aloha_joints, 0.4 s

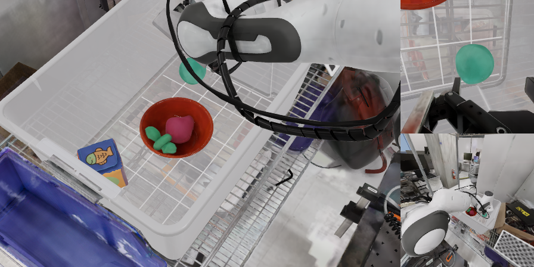R joints -4 69 -15 -55 19 141 70, 838 -184 101, 32 -7 -95, 95 1 32, 83. Camera 385 388 840, 34 -45 -83, -80 -60 0
[-0.066, 1.210, -0.262, -0.960, 0.336, 2.467, 1.229, 0.94]

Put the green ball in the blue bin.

[-0.079, 1.310, -0.260, -0.864, 0.339, 2.467, 1.241, 0.93]
